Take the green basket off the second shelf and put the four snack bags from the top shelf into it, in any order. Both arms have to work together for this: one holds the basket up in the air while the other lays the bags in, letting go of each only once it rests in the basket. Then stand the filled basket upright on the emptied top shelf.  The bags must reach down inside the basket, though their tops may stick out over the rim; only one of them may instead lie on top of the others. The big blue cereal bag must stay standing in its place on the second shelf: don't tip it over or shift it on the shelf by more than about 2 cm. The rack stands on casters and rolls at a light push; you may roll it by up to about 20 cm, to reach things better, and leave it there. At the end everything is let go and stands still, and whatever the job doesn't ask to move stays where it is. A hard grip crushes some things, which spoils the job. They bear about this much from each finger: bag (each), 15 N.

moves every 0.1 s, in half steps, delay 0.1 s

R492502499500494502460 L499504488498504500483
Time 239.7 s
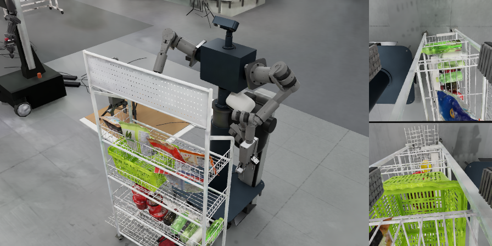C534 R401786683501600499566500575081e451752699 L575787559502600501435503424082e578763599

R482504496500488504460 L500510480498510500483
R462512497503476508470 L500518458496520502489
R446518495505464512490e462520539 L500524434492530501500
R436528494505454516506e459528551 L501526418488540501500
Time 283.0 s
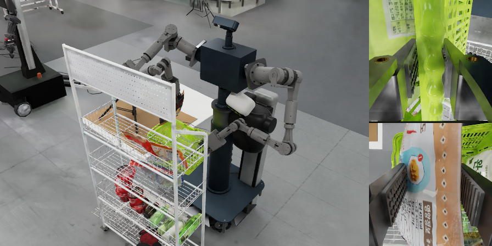C534 R484757683510593536576516438043e430720691 L522831659447578534565562456018e628773593

R526626504502490500500e528580525
R514630503e519582536
R510630505
R506620505
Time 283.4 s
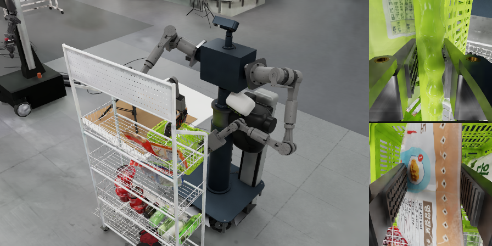C534 R491788683506593537582516445043e436737696 L522831659447578534565562456018e628773593

R506612505
R506592505
R504572504
R504564500
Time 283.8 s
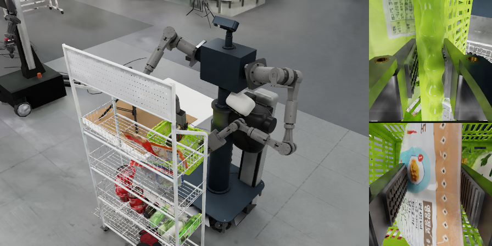C534 R492810683506592538582517445043e437746703 L522831659447578534565562456018e628773593

R504560500e517528516
R504560502e519528516
R506560501
R504544500
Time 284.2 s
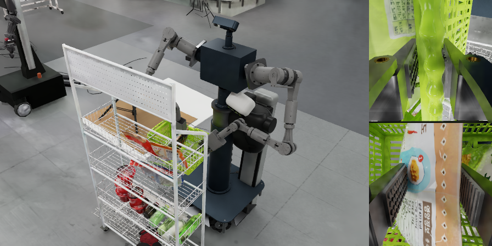C534 R492822683506592538582517445043e440750706 L522831658447578534565562457018e628773593

R502528502
R502514500
hold
hold
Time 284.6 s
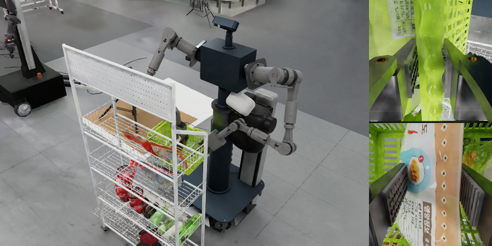C534 R493829683506592539582517445043e441753707 L522831658447578534565562456018e628773593

hold
R500506500
R500514500
R500510500
hold
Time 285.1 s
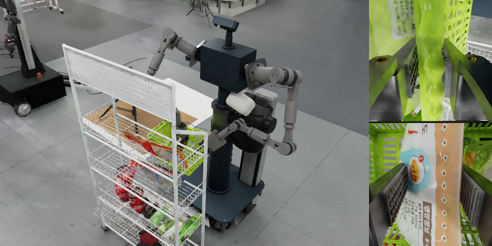C534 R493830682507592538582517445043e442753707 L522831658448579533566562457018e628773593

hold
hold
R500500500500500500522
R500500500500500500522
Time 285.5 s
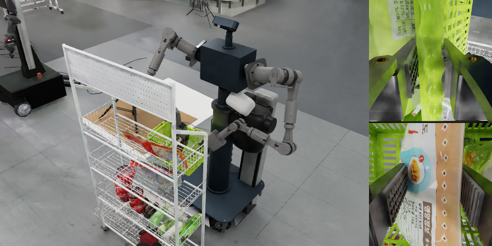C534 R494830682507592538582517445045e442753707 L522831658448579533565562457018e628773593

R500500500500500500516
hold
hold
hold
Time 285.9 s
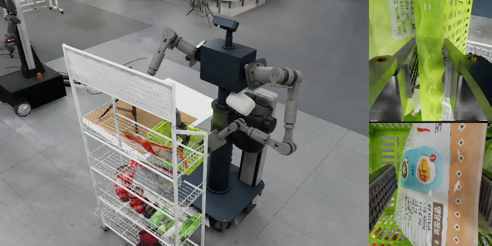C534 R493831682507592538582517445062e442753706 L522831659448578534565562456018e628773593

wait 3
R501488494
R499476490
R500450476
R499428464
R496416459494502499500 L502500496
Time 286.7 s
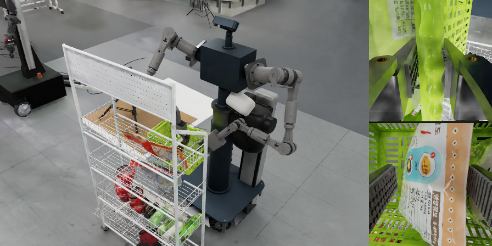C534 R493825681506592539582517446062e442751704 L522831659448578534565562457018e628773593

R494412459492502497500 L507502493
R488400455490502497487 L517506487
R484388452488504497487 L526508482e534496499
R481376448482504494491 L532512475e543494496
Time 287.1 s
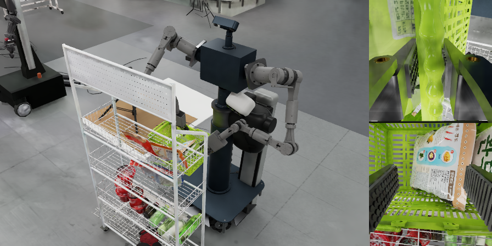C534 R492802671509594533582512443053e439740697 L524831657447578534565562456018e632772592

R475370446480504494500 L537514471
R464376436476504498500e482444476 L535512473498500500490
R456384428474504502500e484442480 L530510477
R453400419470502503508 L520506484
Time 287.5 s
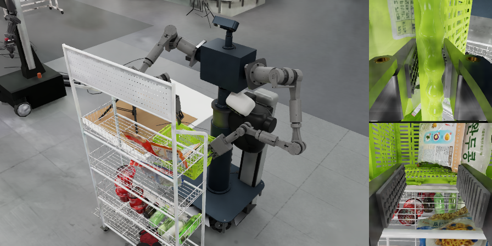C534 R485775658513598518580501440047e434728692 L531834651447578533565562456018e640769590

R448412411465502507508 L513504491
R442426410467502509506 L506502497
R442436410467502511500
R440446410465502513500
